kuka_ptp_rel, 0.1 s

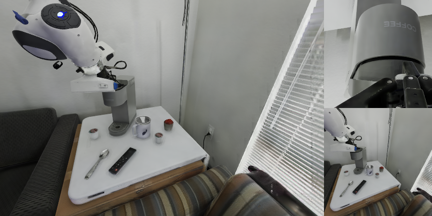R joints 10 18 4 -116 80 160 -102, 688 168 306, 54 47 -70, -66 75 -1, 0. Camera 338 -370 500, 76 48 -45, 55 -83 3

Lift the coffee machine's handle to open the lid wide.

PTP_REL {A1 0.44, A2 -0.27, A3 -0.50, A4 0.56, A5 -3.50, A6 -0.45, A7 3.63}
GRIP(0.4)
